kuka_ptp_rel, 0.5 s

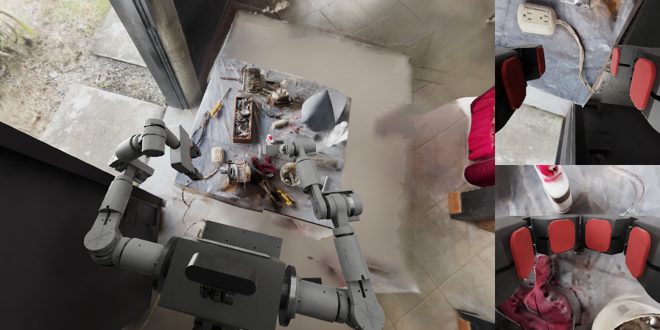R joints -9 110 90 10 -6 49 6, 662 -80 16, 36 10 -93, 25 -97 0, 1. L joints -153 -74 136 -106 -69 123 -3, 415 289 189, 3 -10 -99, -95 -31 0, 106. Camera 128 -36 1303, 30 7 -95, 23 -97 0

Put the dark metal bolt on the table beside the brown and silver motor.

R: PTP_REL {A1 0.22, A2 2.43, A3 -0.61, A4 1.16, A5 -0.58, A6 -1.84, A7 2.44}
R: GRIP(0.0)
